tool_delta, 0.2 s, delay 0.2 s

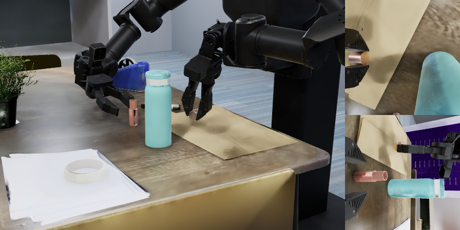R -145 420 1410, 63 31 -72, -75 0 -66, 56. L 63 408 1331, -14 94 31, -84 -28 46, 26. Camera 462, 0 30 95, 100 0 0

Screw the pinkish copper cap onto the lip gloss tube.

R497499526500500500494 L483515476493532526474
